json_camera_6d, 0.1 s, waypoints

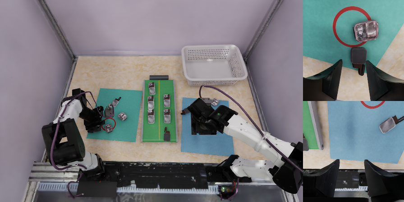R 228 140 877, 4 15 99, 100 -1 -4, 54. L -290 123 993, 35 39 85, 23 84 -49, 48. Camera 954, -3 -51 -86
{"right": {"position": [0.228, 0.140, 0.877], "rotation": [-0.006, -0.989, 0.148, 0.999, -0.012, -0.040], "gripper": 0.054}, "left": {"position": [-0.290, 0.123, 0.993], "rotation": [0.909, -0.361, -0.206, 0.225, 0.845, -0.485], "gripper": 0.048}}

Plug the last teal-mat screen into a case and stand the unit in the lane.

{"right": {"position": [0.227, 0.140, 0.877], "rotation": [0.001, -0.988, 0.154, 0.999, -0.005, -0.034], "gripper": 0.054}, "left": {"position": [-0.284, 0.109, 0.974], "rotation": [0.908, -0.368, -0.202, 0.225, 0.833, -0.505], "gripper": 0.048}}
